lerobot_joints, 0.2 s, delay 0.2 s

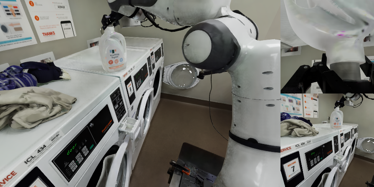R joints -26 20 -3 -70 20 141 -24, 751 -364 267, 77 -19 -61, 24 97 0, 56. Camera 189 318 349, 39 -75 -53, -89 -46 0
{"j1.pos": -25.9, "j2.pos": 20.1, "j3.pos": -2.7, "j4.pos": -70.0, "j5.pos": 20.0, "j6.pos": 140.7, "j7.pos": -23.9, "grip.pos": 66}

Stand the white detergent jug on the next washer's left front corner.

{"j1.pos": -25.8, "j2.pos": 20.3, "j3.pos": -2.8, "j4.pos": -70.0, "j5.pos": 19.9, "j6.pos": 140.4, "j7.pos": -23.7, "grip.pos": 27}
